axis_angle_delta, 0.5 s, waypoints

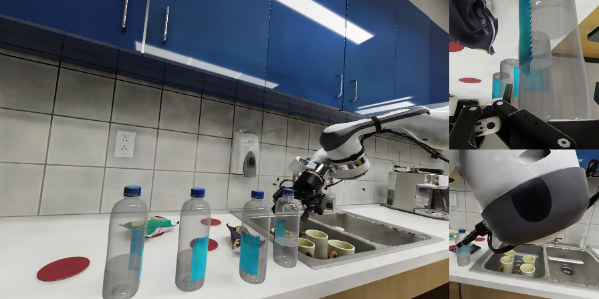R 433 58 131, -22 78 -58, -96 -27 0, 87. Camera 32 441 271, 91 -40 6, -40 -91 8

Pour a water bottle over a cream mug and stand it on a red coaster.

position: 0.3 0.3 -0.8; rotation: -0.63 -0.10 -0.77 1.5; gripper: 4.6
